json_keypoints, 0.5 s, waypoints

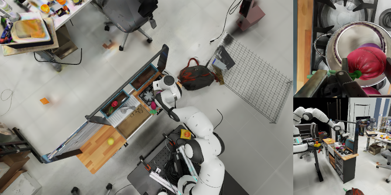R 670 -353 167, 10 -3 -99, -98 -19 -9, 51. Camera 509 -46 1499, 14 -12 -98, -66 -75 0
{"arm": {"points": [658.7, -349.5, 286.8, 705.1, -346.1, 170.5, 635.3, -359.6, 164.2]}}

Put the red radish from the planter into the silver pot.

{"arm": {"points": [669.8, -350.7, 250.7, 696.3, -354.0, 132.7, 665.6, -360.2, 130.1]}}
